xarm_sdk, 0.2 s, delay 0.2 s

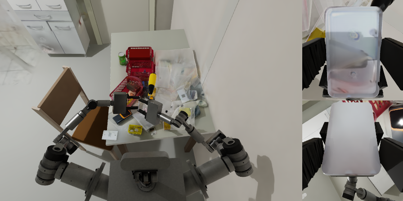R 444 29 225, 63 71 -32, -57 15 -81, 67. L 480 54 204, 15 -95 -28, 58 -15 80, 67. Camera -148 -11 1242, 53 -3 -85, -4 -100 1
right.set_servo_cartesian([443.9, 29.1, 225.5, -111.5, 29.9, -52.8])
right.set_gripper_position(795)
left.set_servo_cartesian([479.9, 54.0, 204.2, 109.3, 31.5, 19.7])
left.set_gripper_position(795)

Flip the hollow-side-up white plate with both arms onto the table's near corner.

right.set_servo_cartesian([445.9, 29.1, 229.4, -119.2, 20.9, -47.7])
right.set_gripper_position(320)
left.set_servo_cartesian([476.5, 54.7, 199.3, 96.5, 35.5, 20.7])
left.set_gripper_position(306)
